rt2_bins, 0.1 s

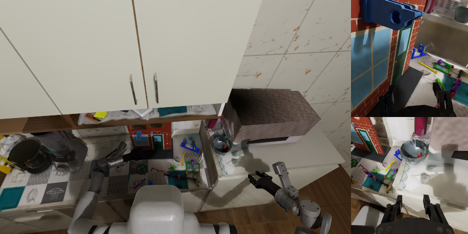R 251 -426 399, 77 34 -55, 38 -93 -5, 40. L 512 160 137, 46 -87 -17, -83 -49 27, 72. Camera -78 -32 1231, 63 -2 -77, -1 -100 2

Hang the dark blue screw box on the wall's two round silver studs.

0 126 132 130 146 122 125 149 128 128 128 128 128 128 0
